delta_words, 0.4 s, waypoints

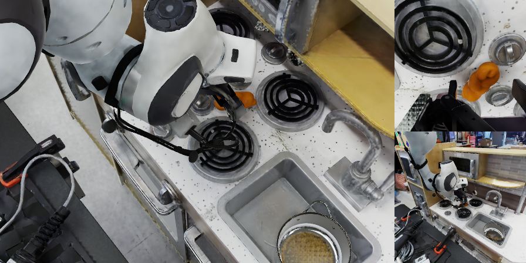R 47 894 517, 23 96 16, -58 0 81, 67. Camera 950, 0 89 45, 100 0 0

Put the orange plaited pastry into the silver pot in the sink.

R right 2 down 2 away 4 tipaway 1 ccw 2 tipright 2 close 1
